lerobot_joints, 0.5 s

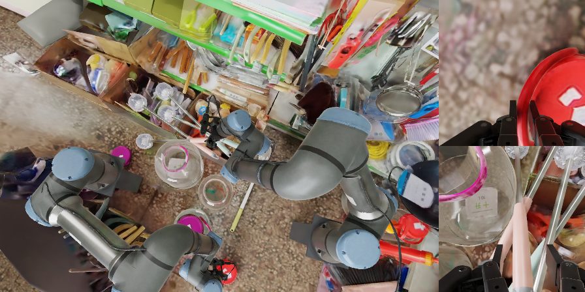R joints -19 -133 -111 -3 101 -25, 293 110 353, -6 42 -90, 99 13 0, 46. L joints -197 -168 -83 -19 90 -121, -314 -97 50, 0 0 -100, 22 -97 0, 14. Camera -11 -34 1509, 23 7 -97, 28 -96 0
{"right_j1.pos": -19.5, "right_j2.pos": -133.4, "right_j3.pos": -111.1, "right_j4.pos": -2.7, "right_j5.pos": 101.5, "right_j6.pos": -25.4, "right_grip.pos": 52, "left_j1.pos": -196.9, "left_j2.pos": -167.8, "left_j3.pos": -83.4, "left_j4.pos": -19.0, "left_j5.pos": 90.1, "left_j6.pos": -120.5, "left_grip.pos": 16}

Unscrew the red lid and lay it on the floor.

{"right_j1.pos": -19.5, "right_j2.pos": -133.5, "right_j3.pos": -111.1, "right_j4.pos": -2.7, "right_j5.pos": 101.5, "right_j6.pos": -25.4, "right_grip.pos": 53, "left_j1.pos": -196.9, "left_j2.pos": -168.5, "left_j3.pos": -82.8, "left_j4.pos": -18.9, "left_j5.pos": 90.1, "left_j6.pos": -120.5, "left_grip.pos": 38}
